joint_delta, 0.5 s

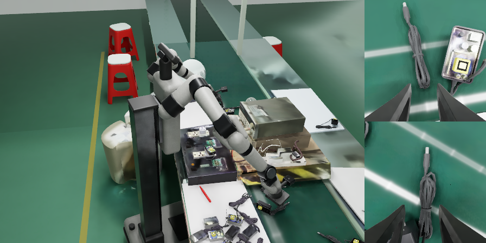R joints -40 75 -73 -68 65 11 -24, 383 -526 53, 37 9 -92, 24 -97 0, 39. L joints -40 47 -59 -52 56 6 -24, 571 371 39, 58 -28 -77, -41 -91 2, 29. Torso joints 705. Base. Camera -471 -1369 1277, 32 76 -56, 92 -39 0

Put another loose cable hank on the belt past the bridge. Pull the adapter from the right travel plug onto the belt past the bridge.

R500500500500500500500501 L445629401322538500532501 B500500501
